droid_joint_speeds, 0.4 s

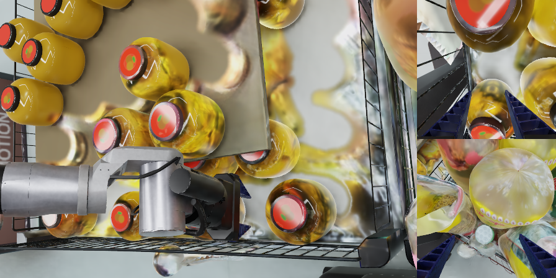R joints 78 -77 -81 -101 49 -70 35, 248 -508 1103, 49 28 -82, 51 -86 1, 103. L joints 79 172 59 -115 91 45 -84, 231 147 812, -17 8 -98, 99 0 -17, 57. Camera 272 -239 1547, 13 53 -84, -5 -84 -54

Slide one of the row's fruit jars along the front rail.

[0.00, 0.00, 0.00, 0.00, 0.00, 0.00, 0.00, 0.00, 0.49, 0.10, 0.13, 0.34, -0.27, -0.15, 0.08, 0.45]
